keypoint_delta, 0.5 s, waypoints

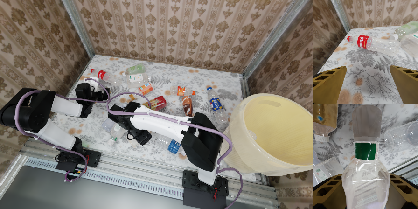R -75 658 251, 7 99 14, 70 5 -72, 57. L -350 678 546, -2 43 90, 99 10 -2, 94. Camera 751, 0 84 54, 100 0 0

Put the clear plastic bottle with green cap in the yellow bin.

R508490493536502469480496527 L500500500
